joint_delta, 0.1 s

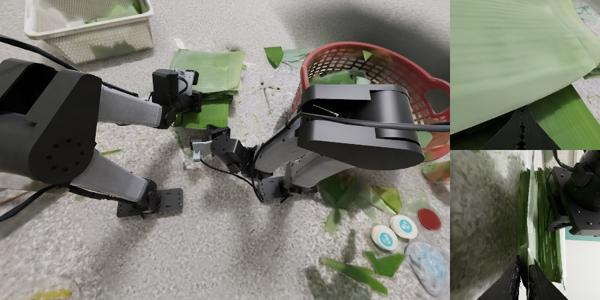R joints 68 94 14 55 42 -62, 226 20 78, 88 36 -31, 35 -4 94, 9. L joints -20 93 32 27 17 -8, 360 41 87, 65 -56 -52, -49 -82 28, 0. Camera -64 24 561, 38 -9 -92, -12 -99 5

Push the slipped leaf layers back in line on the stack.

R547479493452468524491 L500537502547480512500
